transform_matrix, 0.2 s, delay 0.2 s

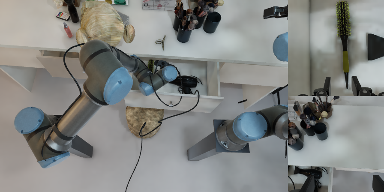R 376 -509 431, 49 1 -87, 1 -100 0, 87. L 363 -62 -151, 31 23 -92, -7 -96 -27, 35. Camera -224 -8 1129, 35 -1 -94, 2 -100 2
right matrix: 0.872 0.009 0.489 0.376 0.006 -1.000 0.006 -0.509 0.489 -0.003 -0.872 0.431; gripper: 0.087
left matrix: 0.948 -0.072 0.310 0.363 -0.149 -0.961 0.234 -0.062 0.281 -0.268 -0.922 -0.151; gripper: 0.035

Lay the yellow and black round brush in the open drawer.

left matrix: 0.972 -0.067 0.224 0.374 -0.126 -0.956 0.263 -0.064 0.197 -0.284 -0.938 -0.216
